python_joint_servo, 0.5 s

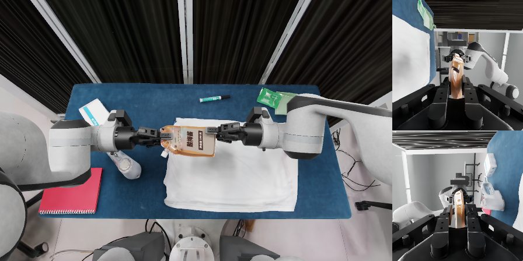R joints -59 30 52 -138 71 105 -108, 438 -45 233, -1 100 4, 0 4 -100, 21. L joints 7 14 7 -144 -81 85 23, 413 92 233, 7 -100 -1, 0 -1 100, 17. Camera 189 -5 858, 38 1 -93, 5 -100 1
right.servo_j([-1.029, 0.530, 0.913, -2.417, 1.238, 1.835, -1.888])
right.gripper.move(0.021)
left.servo_j([0.125, 0.236, 0.123, -2.521, -1.416, 1.484, 0.408])
left.gripper.move(0.017)

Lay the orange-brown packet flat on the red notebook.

right.servo_j([-1.028, 0.529, 0.910, -2.417, 1.234, 1.834, -1.880])
right.gripper.move(0.038)
left.servo_j([0.126, 0.233, 0.123, -2.521, -1.414, 1.482, 0.408])
left.gripper.move(0.000)
